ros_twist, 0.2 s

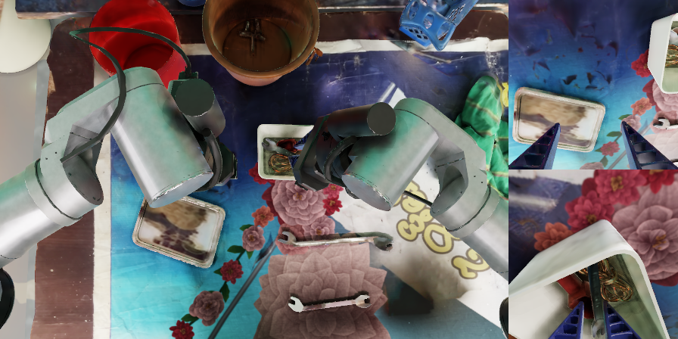R 405 -128 41, 12 21 -97, -86 51 0, 19. L 373 29 120, -1 -10 -100, -8 -99 10, 57. Camera 302 -20 848, 10 -4 -99, -8 -100 4

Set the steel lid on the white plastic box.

right_twist: {linear: {x: -0.018, y: 0.000, z: 0.108}, angular: {x: 0.00, y: 0.02, z: 0.00}}
right_gripper: {position: 0.019}
left_twist: {linear: {x: -0.067, y: 0.132, z: -0.013}, angular: {x: -0.03, y: 0.22, z: 1.51}}
left_gripper: {position: 0.058}
